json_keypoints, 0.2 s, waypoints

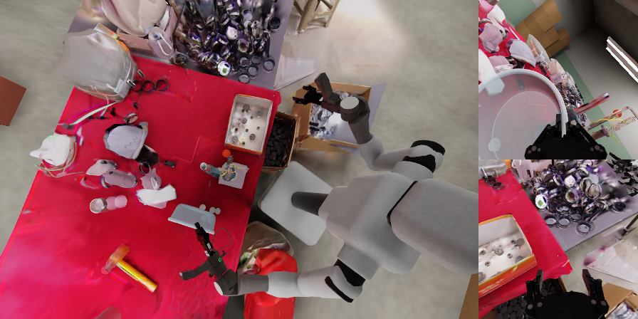R 455 -349 195, 80 -8 -59, -11 -99 -1, 70. L 471 438 234, 91 -41 0, -22 -49 84, 6. Camera 425 195 1119, 8 -11 -99, -80 -60 0
{"right": {"points": [358.4, -339.2, 265.6, 459.7, -304.0, 195.3, 450.1, -393.7, 194.4]}, "left": {"points": [361.4, 487.3, 234.5, 468.1, 432.0, 245.5, 473.9, 444.9, 223.3]}}

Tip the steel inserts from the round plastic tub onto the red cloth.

{"right": {"points": [358.3, -339.3, 265.3, 459.6, -304.1, 195.0, 450.0, -393.8, 194.2]}, "left": {"points": [389.8, 494.9, 255.6, 494.7, 438.9, 236.7, 497.7, 452.9, 222.7]}}
